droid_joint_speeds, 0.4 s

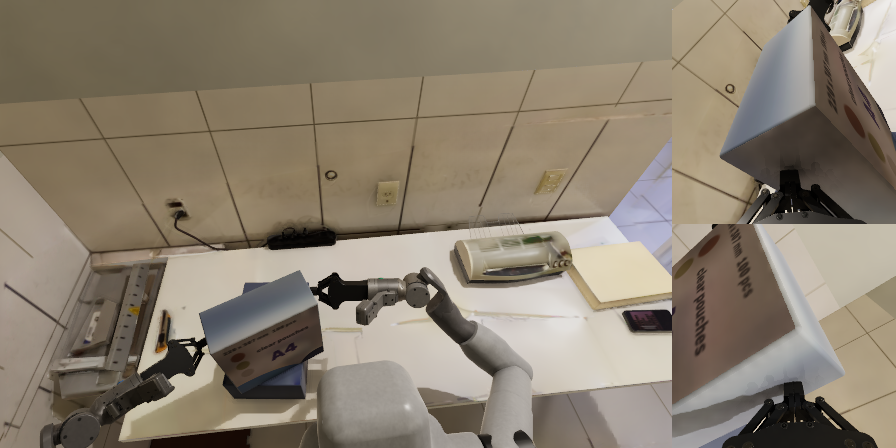R joints 48 32 -39 -111 12 -2 42, 383 98 373, 12 99 -3, 53 -4 84, 0. L joints 70 48 -91 -118 -61 -12 -70, 284 347 365, 65 -74 -18, -66 -42 -62, 0. Camera -71 56 1129, 66 -4 -75, -9 -100 -3

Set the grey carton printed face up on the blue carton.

[-0.01, 0.00, -0.01, -0.02, -0.01, 0.02, -0.01, 1.00, 0.01, 0.00, -0.01, -0.01, -0.01, 0.00, 0.01, 1.00]
